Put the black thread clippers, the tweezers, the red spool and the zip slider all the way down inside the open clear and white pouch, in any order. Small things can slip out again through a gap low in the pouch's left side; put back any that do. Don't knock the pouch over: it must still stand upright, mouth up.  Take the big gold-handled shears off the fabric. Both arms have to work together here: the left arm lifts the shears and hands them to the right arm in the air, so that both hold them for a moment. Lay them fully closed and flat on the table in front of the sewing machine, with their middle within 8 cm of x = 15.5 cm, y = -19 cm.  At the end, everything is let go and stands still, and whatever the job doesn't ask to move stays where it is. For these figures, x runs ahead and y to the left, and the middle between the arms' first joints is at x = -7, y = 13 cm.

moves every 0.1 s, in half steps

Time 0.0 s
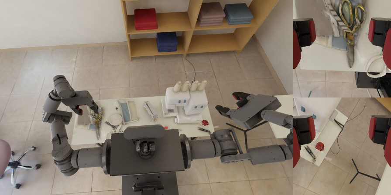C564 R618719344497582558579466552106e667677261 L379787358500600499600500507106e346724325

R498512499498498506500
R499524497498494510500 L506500500
R494554493493488523500 L506502500
R489578491488484534500e532624485 L504502500
R484602487486478546500e525666486 L504500500
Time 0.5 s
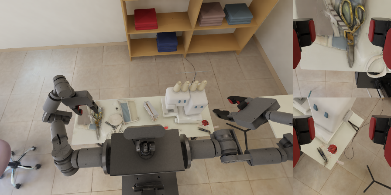C564 R615733343474582551578486562106e672696259 L379787358500600499600500507106e346724325

R483614484484474554500 L506500502
R481622484484476556500
R481624484484476554500e473654498
R486624481492478551500e462646504
R489622480498480547500
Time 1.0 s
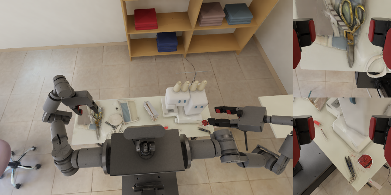C564 R612765338428563531558528577106e667738256 L379787358500600499600500507106e346724325

R497620475508486540500
R506616474518494531500
R518608471533504520500
R526602468544514514500
R531598465548520509500
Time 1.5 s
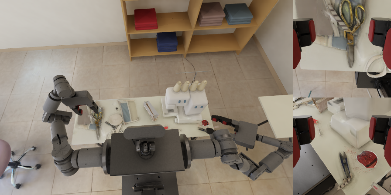C564 R617794332419535546554516583106e651761248 L379787358500600499600500507106e346724325

R531592467548520504500
R519576480532514502500e483500474
R506564490514506502500e507488492
R504542495506502500500
R499528497
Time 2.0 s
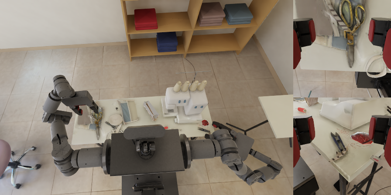C564 R621811327423523559561501579106e645763243 L379787358500600499600500507106e346724325

R498512499
hold
hold
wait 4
R490514503500500500469
R485528505500500500469
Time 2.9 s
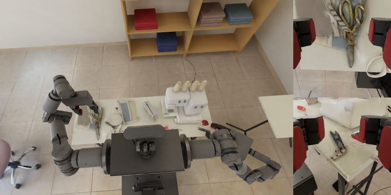C564 R620814327423523559561500579069e646763244 L379787358500600499600500507106e346724325

R485528505500500500478
R486524503500500500484
R493518501500500500510
R500512500e510490502
R500508500e511490500
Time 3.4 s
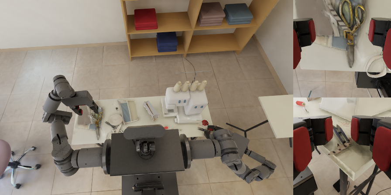C564 R617819328423522559561500579045e645764245 L379787358500600499600500507106e346724325

R500506500500500500508
R500506500500500500508
R500506500
R500506500
R502504501500500500508
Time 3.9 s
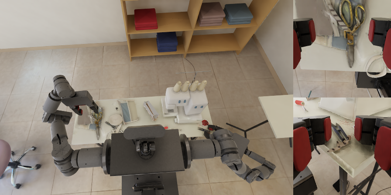C564 R618820328423522559561501579051e646764245 L379787358500600499600500507106e346724325

hold
hold
hold
hold
hold
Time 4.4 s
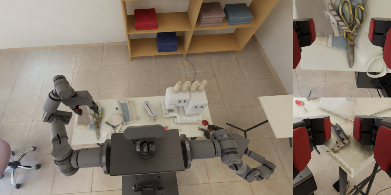C564 R618820328423522559561500579052e646764246 L379787358500600499600500507106e346724325

hold
hold
hold
hold
hold
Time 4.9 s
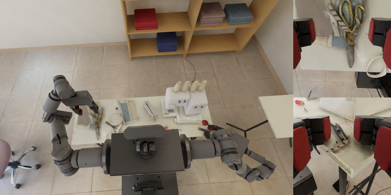C564 R618820328423522559561500579053e646764246 L379787358500600499600500507106e346724325

hold
hold
hold
hold
hold
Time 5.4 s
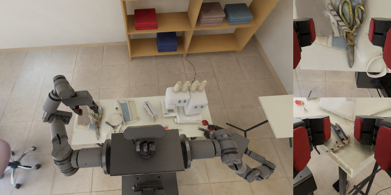C564 R618820328423522559561500579053e646764246 L379787358500600499600500507106e346724325

R500504500
R500506500
R500506500
R500506500
R500504500
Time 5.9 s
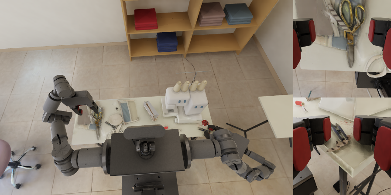C564 R618820328423522559561501579052e647764246 L379787358500600499600500507106e346724325

R500504500
R500504500
R502504501
R502504501
R500504500
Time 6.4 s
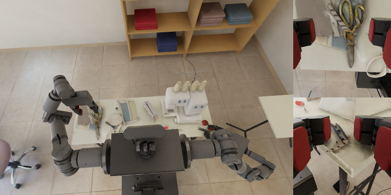C564 R618820328422522559561501579052e647764247 L379787358500600499600500507106e346724325

R500504500
R500504500
R502504501
R502504501
hold
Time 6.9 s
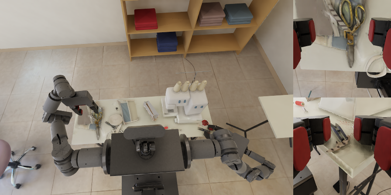C564 R618820328422521559561501579052e647764247 L379787358500600499600500507106e346724325

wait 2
R500504500501500498495
R500504500501500498495
R502504501501500498489
R502504501501500498489
R500500500500500500489
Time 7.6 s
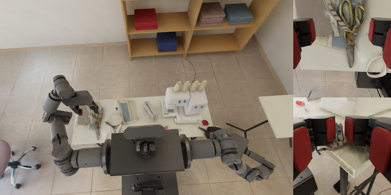C564 R617820328422522559561501579019e646764246 L379787358500600499600500507106e346724325

R500500500500500500489
R500506500498500499495
R500500500500500500493
R500502500500500500496
hold
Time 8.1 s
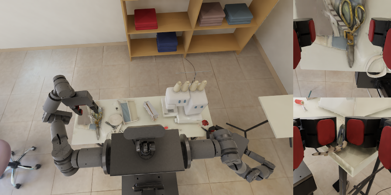C564 R618821328423522559561500579002e646764246 L379787358500600499600500507106e346724325

hold
R500498500500500500505
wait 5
R500488500
R500476500
R499458497
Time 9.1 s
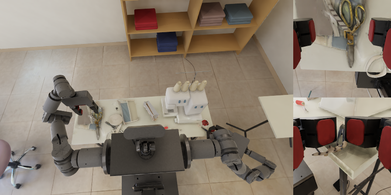C564 R617818328423523559561501580002e645764244 L379787358500600499600500507106e346724325

R501444498
R501456498
R501474498
R498488499
hold
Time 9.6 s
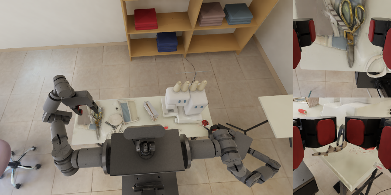C564 R618810328423523559561500580002e643763240 L379787358500600499600500507106e346724325

hold
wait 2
R491490501499498497500
R481480503499496493500
R459456505497490486500
R439436506495484481500
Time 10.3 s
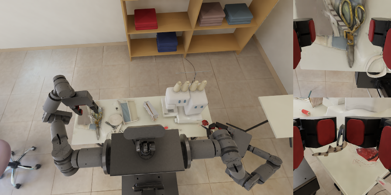C564 R611803329421530554556498583002e641762236 L379787358500600499600500507106e346724325

R423418508495480476500
R414410510494478474500e526460483
R410406509492476471500e553448502
R410406509492474471500
R412408509493476469500
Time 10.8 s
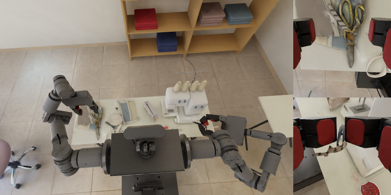C564 R588778331423554534536493593002e652747238 L379787358500600499600500507106e346724325

R414408510493476469500
R410408509492474471500
R412408509491474468500
R405416515495476465500
R396422522498476467500e462198620
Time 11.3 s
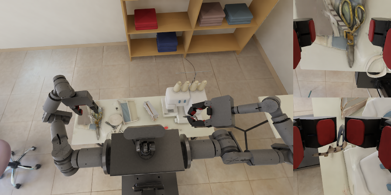C564 R563753336436575514512491599002e670693267 L379787358500600499600500507106e346724325

R392450532504476465500
R389470539509476463500
R392496549515478463500
R395520552521478465500
R401538557524480469500
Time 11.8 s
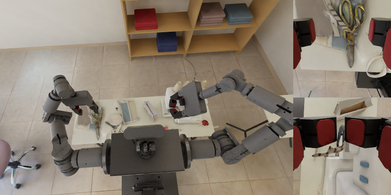C564 R534751348461591515487479597002e634643293 L379787358500600499600500507106e346724325

R407550559525482469500
R410554561527484470500
R413556560527484470500
R416556557527484470500
R419554555527484472500
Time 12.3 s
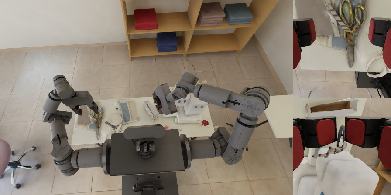C564 R511764365483592534466462586002e589634301 L379787358500600499600500507106e346724325

R434544544520486478500e368524506
R447536535516488483500e399530509
R468526521510494487500
R480516511506496491500
R493508506
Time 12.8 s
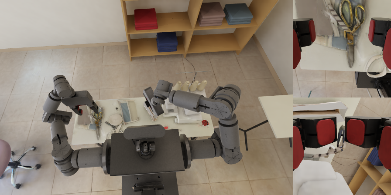C564 R499771371491590543454458578002e566639302 L379787358500600499600500507106e346724325

hold
hold
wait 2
R494510493500500500490
R491522485
R491534485
